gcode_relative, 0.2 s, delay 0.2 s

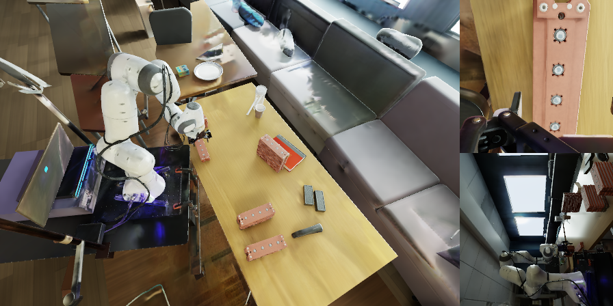R 270 306 72, 0 1 -100, 97 26 0, 89. Camera 379 -481 1173, 6 53 -84, 100 -10 1

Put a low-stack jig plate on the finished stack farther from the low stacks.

G91 G1 X-0.6 Y-0.9 Z-16.4
